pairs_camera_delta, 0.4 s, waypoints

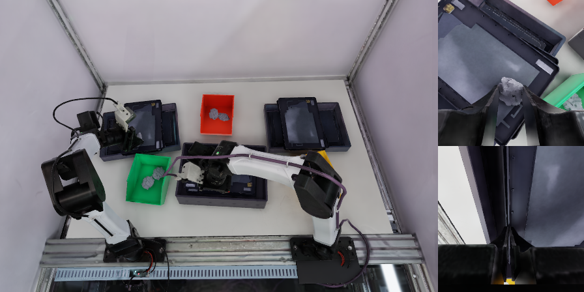R 11 149 930, -16 49 86, 10 -86 51, 2. L -308 -30 1038, 62 -24 75, 70 59 -39, 32. Camera 953, -3 -52 -85

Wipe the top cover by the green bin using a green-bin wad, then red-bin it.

R: position x=-1 y=+2 z=+2 rotation rx=+0.0 ry=-0.2 rz=-0.5 grip=-2 | L: position x=+5 y=+14 z=+3 rotation rx=+1.2 ry=+2.2 rz=+0.2 grip=-21
